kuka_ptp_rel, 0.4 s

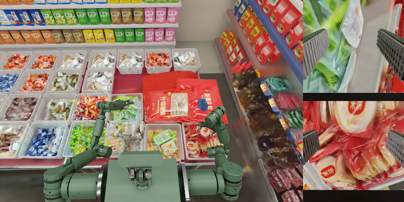R joints 143 -76 69 103 41 -142 -117, 383 -455 216, 5 -2 -100, -43 -90 0, 82. L joints -127 -112 94 -69 -10 73 -34, 678 131 141, 44 -52 -73, 21 -73 65, 62. Camera -114 -35 1403, 55 -1 -83, -3 -100 0

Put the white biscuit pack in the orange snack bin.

R: GRIP(85.2)
L: PTP_REL {A1 -2.33, A2 0.54, A3 0.14, A4 8.20, A5 -1.22, A6 -5.52, A7 0.76}
L: GRIP(56.5)
